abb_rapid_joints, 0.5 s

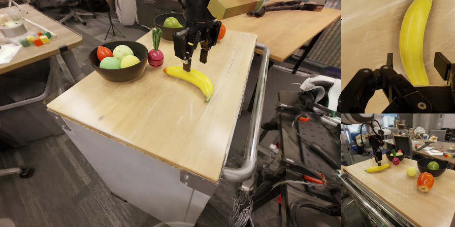R joints 6 3 -2 -132 1 134 28, 510 43 59, -3 1 -100, 43 91 -1, 61. Camera 407 443 300, 27 -62 -73, -91 -40 0
MoveAbsJ [6.1,2.8,-1.7,-131.6,1.1,134.0,28.4], vmax, fine, tool0;
g_MoveTo 60.6;

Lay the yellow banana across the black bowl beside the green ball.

MoveAbsJ [6.5,2.1,-1.5,-133.4,0.2,136.4,30.0], vmax, fine, tool0;
g_MoveTo 61.5;
